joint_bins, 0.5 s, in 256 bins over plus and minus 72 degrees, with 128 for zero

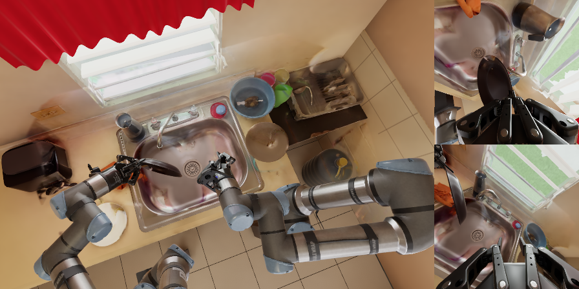R joints -12 -57 -132 -70 42 37, 385 -95 493, 75 -3 -66, 38 -80 47, 45. L joints -60 -77 -125 -75 34 -41, 479 177 466, 36 -75 -55, 84 0 54, 4. Camera 173 -26 1395, 28 -10 -95, -34 -94 0

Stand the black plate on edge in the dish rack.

132 110 139 135 123 123 130 127 128 127 131 126 124 0
